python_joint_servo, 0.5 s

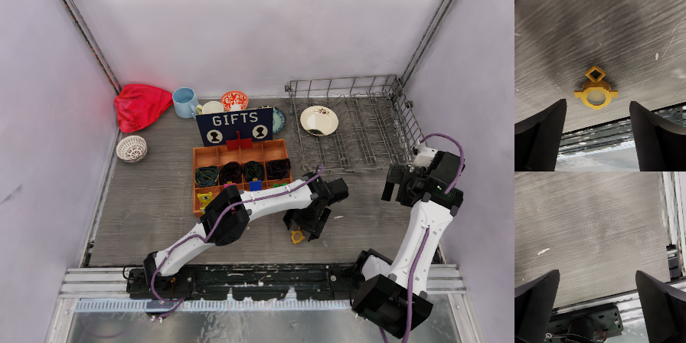R joints -34 54 57 -60 -10 -15, 191 -402 197, 55 -15 -82, -25 -97 1, 80. L joints -69 142 125 -72 0 -38, 146 -129 35, 1 0 -100, -49 -87 0, 65. Camera -167 -5 978, 50 1 -87, -1 -100 -2
right.servo_j([-0.594, 0.942, 0.996, -1.044, -0.180, -0.270])
right.gripper.move(0.080)
left.servo_j([-1.210, 2.483, 2.177, -1.249, 0.005, -0.669])
left.gripper.move(0.065)

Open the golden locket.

right.gripper.move(0.079)
left.servo_j([-1.203, 2.486, 2.115, -1.185, 0.010, -0.676])
left.gripper.move(0.064)
